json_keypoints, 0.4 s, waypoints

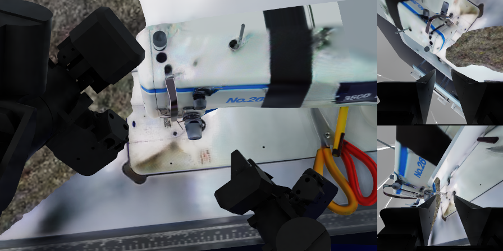R 275 -99 113, 91 27 -31, -13 -52 -85, 36. L 353 87 305, 65 -26 -72, -28 79 -54, 31. Camera 85 -1 847, 32 -4 -95, -11 -99 0
{"right": {"points": [165.3, -131.7, 150.0, 278.3, -84.2, 136.9, 270.9, -113.4, 89.2]}, "left": {"points": [274.9, 117.3, 390.9, 345.8, 106.7, 291.4, 360.1, 66.4, 318.8]}}

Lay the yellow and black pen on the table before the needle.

{"right": {"points": [184.3, -184.1, 167.8, 287.5, -167.0, 103.4, 269.1, -211.3, 83.3]}, "left": {"points": [274.8, 117.3, 390.9, 345.8, 106.9, 291.3, 360.2, 66.2, 319.0]}}
